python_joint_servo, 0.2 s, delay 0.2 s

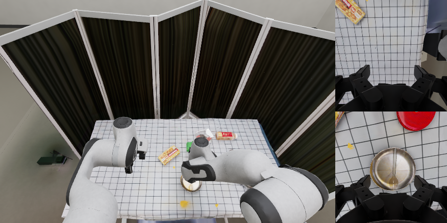R joints 38 -1 -15 -154 2 150 -14, 370 -88 101, -5 0 -100, -18 -98 0, 85. L joints 0 -40 -1 -154 1 114 44, 329 250 303, -1 3 -100, -100 1 1, 85. Camera -63 78 1123, 68 0 -74, 2 -100 2
right.servo_j([0.669, -0.021, -0.267, -2.682, 0.038, 2.620, -0.239])
right.gripper.move(0.085)
left.servo_j([0.004, -0.705, -0.019, -2.691, 0.019, 1.981, 0.776])
left.gripper.move(0.085)

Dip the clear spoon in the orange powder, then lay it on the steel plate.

right.servo_j([0.655, -0.163, -0.263, -2.704, -0.034, 2.512, -0.176])
